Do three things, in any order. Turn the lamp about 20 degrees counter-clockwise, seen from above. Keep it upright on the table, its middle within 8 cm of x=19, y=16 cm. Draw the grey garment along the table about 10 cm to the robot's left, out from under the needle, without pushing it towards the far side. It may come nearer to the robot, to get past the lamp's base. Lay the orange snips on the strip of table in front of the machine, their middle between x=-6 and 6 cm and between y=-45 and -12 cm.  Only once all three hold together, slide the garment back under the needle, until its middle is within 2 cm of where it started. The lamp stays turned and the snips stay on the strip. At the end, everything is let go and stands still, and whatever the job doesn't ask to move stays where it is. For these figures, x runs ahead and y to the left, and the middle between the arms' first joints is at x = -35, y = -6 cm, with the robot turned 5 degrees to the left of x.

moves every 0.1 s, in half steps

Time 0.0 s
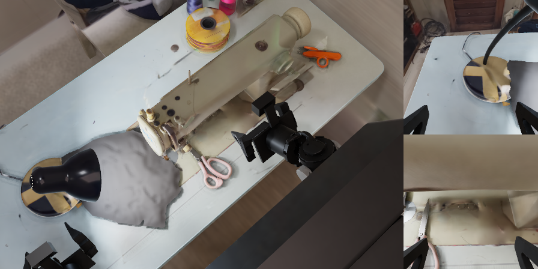C569 R527710342449560562578501563089e620695223 L422713278441537572578502563089e526701158

L494504510502510504500
L489510522502520507500
L476516535502534513500
L463516540504540517500
L458520543504546520500
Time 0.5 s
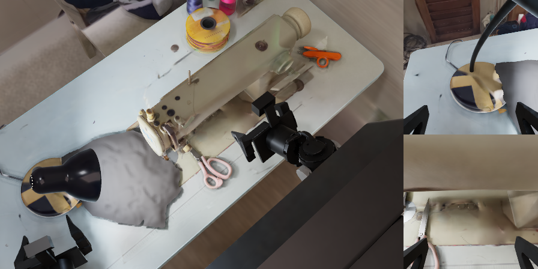C569 R527710342449560562578501563089e620695223 L420716284455532583589505546089e513703154

L455522546504548520500
L454522550504548520492
L453520552504546520491
L456520557506548518486
L457520553504544517491
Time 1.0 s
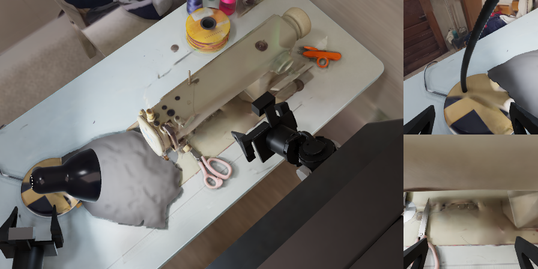C569 R527710342449560562578501563089e620695223 L410722297492523597598520503074e480702157

L464512535504528511495
L466508534504526511490
L472512539505534512490
L477526536499532510489
L468506531502520510495
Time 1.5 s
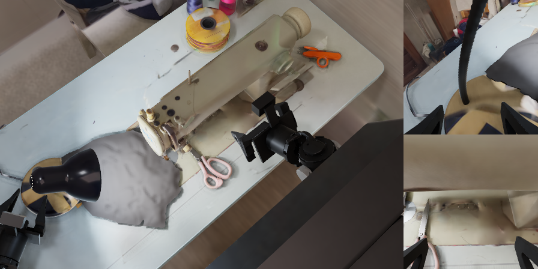C569 R527710342449560562578501563089e620695223 L404727305516522596593528478057e463701168

L479494516505510507500
L492498506
L504504501
L510512495
L508508497
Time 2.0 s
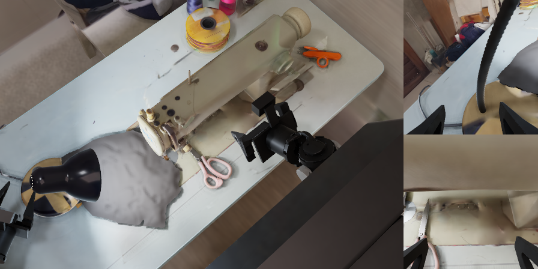C569 R527710342449560562578501563089e620695223 L400724307517520596592532477055e459700171

L508508497
L507506498
L504502498
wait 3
L505502515500496500500
L509506529500492500500
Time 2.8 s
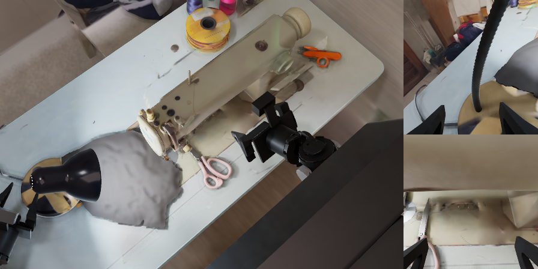C569 R527710342449560562578501563089e620695223 L402726308517520597592532477055e459701171

L512510542500490500500
L518512547500490497500
L513506540500490500500
L502498531502492501500
L499498517500496500460
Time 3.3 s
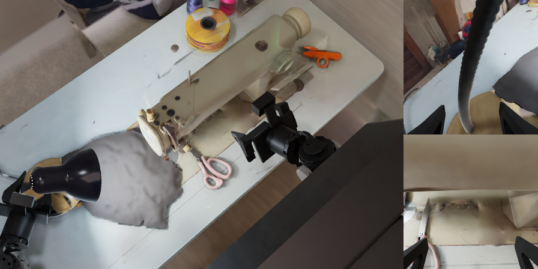C569 R527710342449560562578501563089e620695223 L406729315511520597594530483055e464703176

L494496508500498500460
L492496503499498502460
L496498502499500502479
L503500500499502502489
L503502500499502502489
L503502500500502500489
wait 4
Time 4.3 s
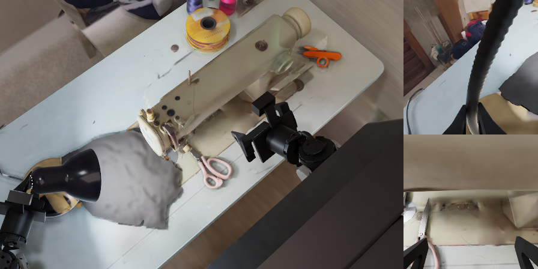C569 R527710342449560562578501563089e620695223 L405728316509519598594531485012e464704177

L503490500
L500476500
L494470498500496500490
L490462497503490500490
L478462495506480500490
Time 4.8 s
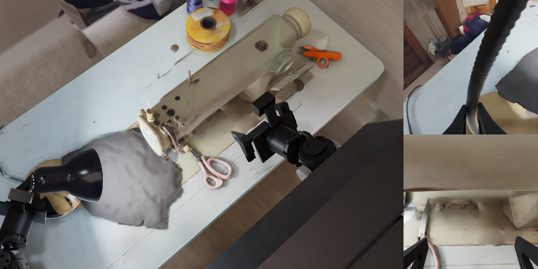C569 R527710342449560562578501563089e620695223 L406728315508525597594530485012e465704175

L465462491507470501490
L452470488507462501490
L442470485509456502490
L439472482509458502490
L448474484509464502490
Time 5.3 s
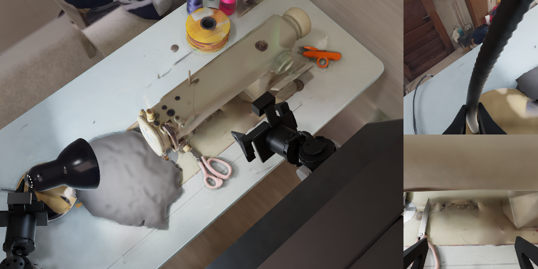C569 R527710342449560562578501563089e620695223 L401728312485525596595529507012e473706173

L458478491509474502490
L462482492507480504490
L470486492507488504490
L470490492506488502490
L470496492506490502490
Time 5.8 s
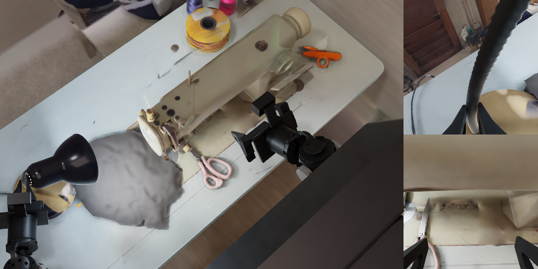C569 R527710342449560562578501563089e620695223 L399728312478523595594530515012e477707174

L470498492506490502490
L470494492506490502490
L470492492504488501490
L470490492502488501490
L470490492502490501490
L470492492502488501490
L471490494503488503490
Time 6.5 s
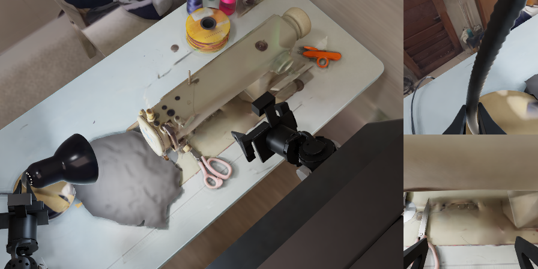C569 R527710342449560562578501563089e620695223 L399728312478522595594530515012e477707174

L471492494503490503490
L474492494502492501490
L474492494502492501490
L474492494502492501490
L487496497502496501540
L502500501500500500540
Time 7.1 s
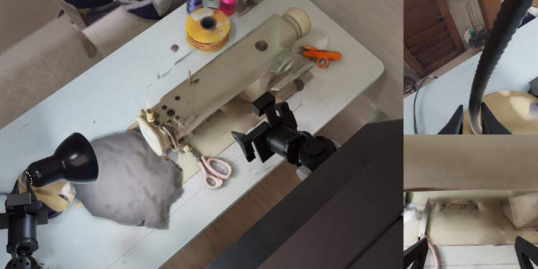C569 R527710342449560562578501563089e620695223 L397728312475521595594530518029e477707174

L504500501500502500537
L510502503498504499517
L516498482
L521494460
L536490431
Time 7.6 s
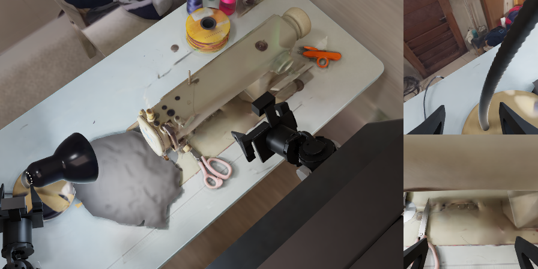C569 R527710342449560562578501563089e620695223 L397725308474520595593531519055e478706170

L554504406495502496500
L590516414489502488500
L618516433486500483500
L633510464484500479500
L642512487484500476500
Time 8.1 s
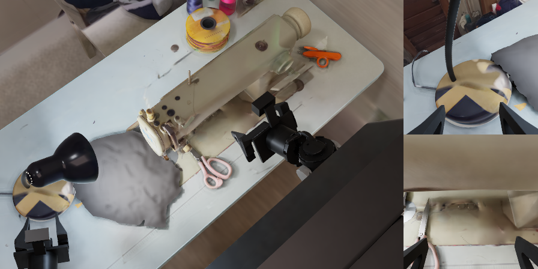C569 R527710342449560562578501563089e620695223 L417727291476534591596522517055e491702152

L645516500485498474500
L638510502485498477500
L634508507483498477500
L633510511481498476500
L614514542480496477500
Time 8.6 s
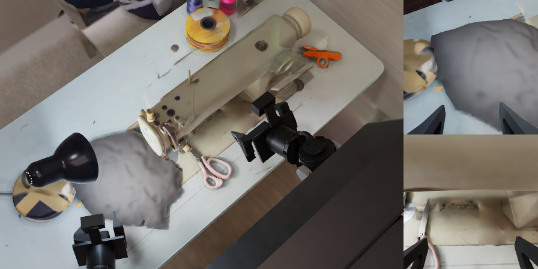C569 R527710342449560562578501563089e620695223 L445730292480551584598508518055e506702150

L597516575478498479500
L556506598482500487500
L514494604488498495500
L492496580493498499500
L499500557496500499500
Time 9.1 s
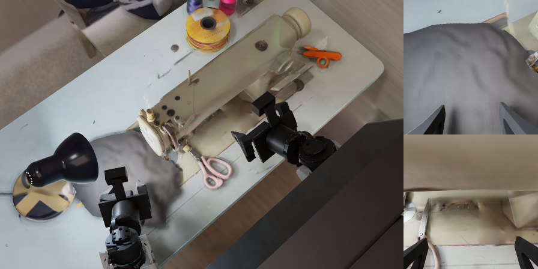C569 R527710342449560562578501563089e620695223 L457733312484565574598500520055e508709172

L504498529
L512504510
L511502502
L510502501
L510502501
L511500502
L509500502
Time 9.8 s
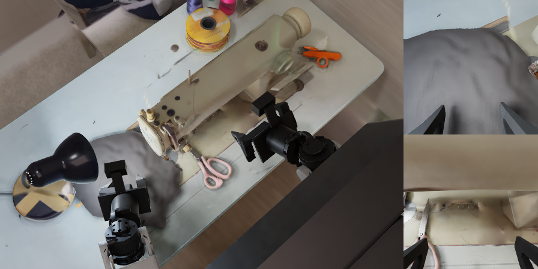C569 R527710342449560562578501563089e620695223 L457733314485566574598500520055e507709175

L507500501
hold
hold
hold
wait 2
L500520500
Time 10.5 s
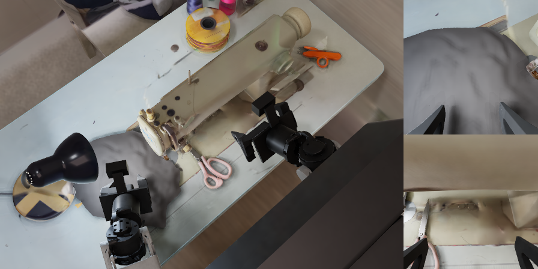C569 R527710342449560562578501563089e620695223 L457734314485566574598500520055e507709175

L500540500
L501550498
L500550497
L498526499
L500516497
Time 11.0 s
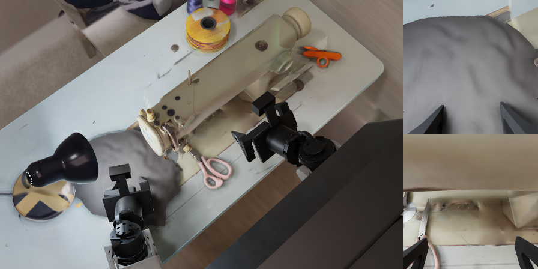C569 R527710342449560562578501563089e620695223 L457740315485564575598500519055e508709174

L504514477496506499500
L505514460496510499500
L509514437496516499500
L511516423496518499500
L506516416496520499500e466474416
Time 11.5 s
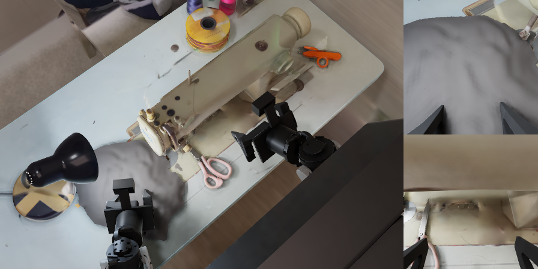C569 R527710342449560562578501563089e620695223 L461740306494564577600500508055e502706163

L496518412494520500500e459470415
L481518415493522502500
L471516417494524500500
L454516424493522502500
L448516429495520503500
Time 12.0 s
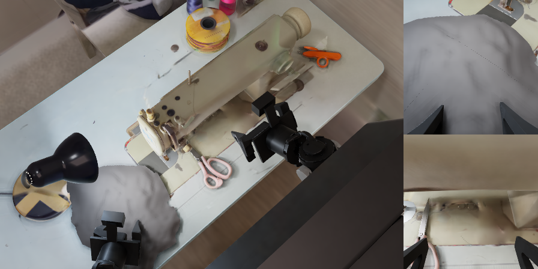C569 R527710342449560562578501563089e620695223 L456740290510564576599500487055e489699147

L456516444495516503500
L461518451493514502500
L472516465494510500500
L478514473494506500500
L483514483
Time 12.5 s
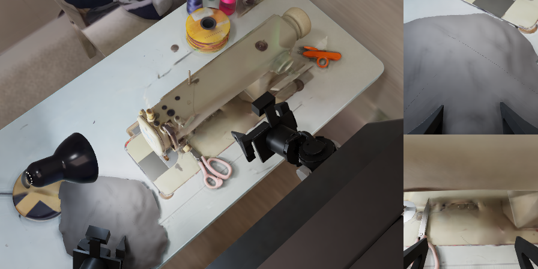C569 R527710342449560562578501563089e620695223 L450740283517564575597501477055e479695141

L488514487
L491514489
L491514489
L491514489
L493514489
L493514489
L492514491
R521506510500506500500 L495494493
R540510518498512499500 L498476496
R568520532497520500500 L498464499
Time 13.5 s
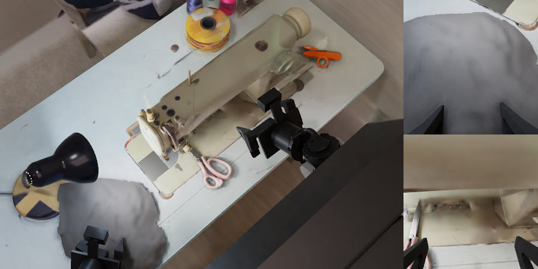C569 R532710345453560564581500559089e619695222 L450739281516567572598500478055e478694141

R582528536497524500500e504488480 L502456504
R600536540496530499492e504490483 L503468505
R601536542496530499492 L502482504
R606534551496532499491 L500492503
R599536550494532500500 L500494503
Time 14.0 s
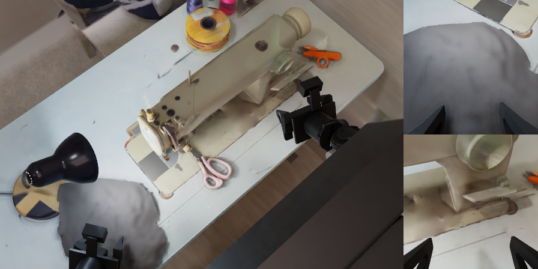C569 R558718356472563572593501536078e617694219 L450735282516567573598501478055e478694140

R593538561496532499493e489516525 L500496503
R584536571497532500500e495524546 L499496502
R572536585497528500494
R570534597498532499500
R546538603499530502494e466544589
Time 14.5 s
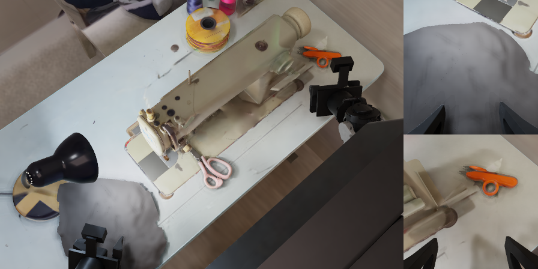C569 R579728375494565575600500507068e611701230 L450735282516567573598500478055e478694140

R534540605497528503500e472540600
R521536602497520500495
R522524598500520497500
R504516572502512501500e484518571
R498512551502508501500e503508555
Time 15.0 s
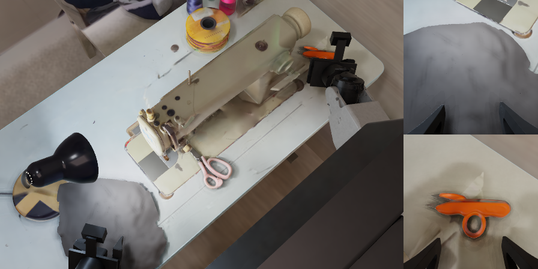C569 R583736396505567574600501491062e603708249 L450735282516567573598500478055e478694140

R501506527
R508502512
R502498504
hold
hold
R505510507
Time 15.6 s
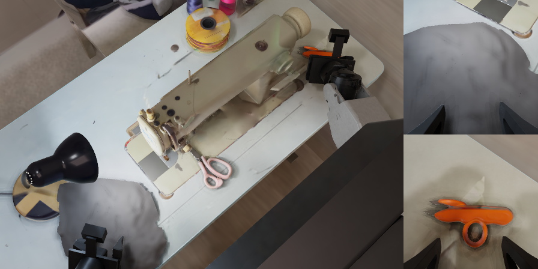C569 R584736398507567574600500491062e605708252 L450735282516567573598500478055e478694140

R508522512
R509528511
R508524512e530494518
R504516514e531494519
R504514517
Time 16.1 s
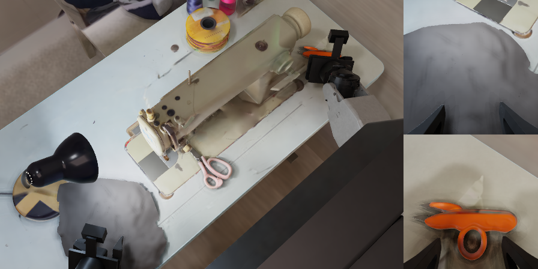C569 R586741401507566574599501490062e608708255 L450735282516567573598500478055e478694140

R502512510
R499514504
R497508503
R497506503e519496508
R497504500499498502460e520496507
